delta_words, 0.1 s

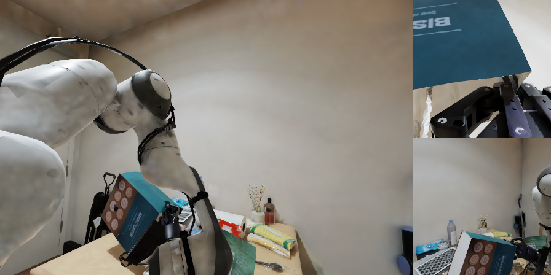R -145 211 652, -32 -45 83, 56 -80 -21, 7. Camera 450, 0 -8 100, 100 -3 0

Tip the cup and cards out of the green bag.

R left 18 down 14 away 6 tipleft 1 close 7
